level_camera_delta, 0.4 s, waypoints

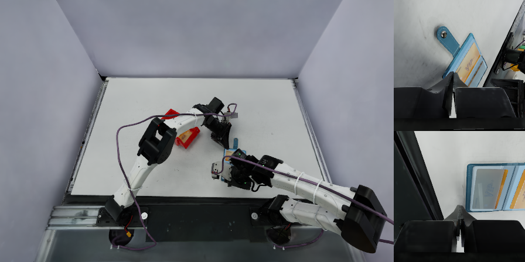R 165 813 231, -32 94 9, 17 -4 98, 0. L 142 834 417, 71 64 -28, 45 -72 -53, 0. Camera 857, 0 86 51, 100 0 0

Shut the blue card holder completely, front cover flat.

R496504493496498505500 L495515499501500506500
